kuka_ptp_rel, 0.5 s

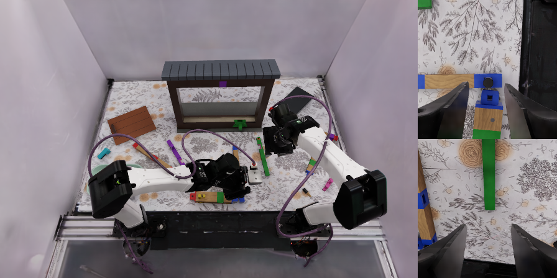R joints 21 78 62 -54 1 17, 251 -203 124, 32 11 -94, 8 -99 -8, 47. L joints -69 89 52 -6 15 12, 114 -81 97, 3 -76 -65, -100 -4 1, 39. Camera -179 23 949, 51 2 -86, 0 -100 -2

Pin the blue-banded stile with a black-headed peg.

R: PTP_REL {A1 15.92, A2 18.39, A3 9.38, A4 -4.19, A5 -0.33, A6 14.23}
R: GRIP(47.4)
L: PTP_REL {A1 0.04, A2 -0.44, A3 -0.48, A4 0.42, A5 0.15, A6 0.05}
L: GRIP(39.4)
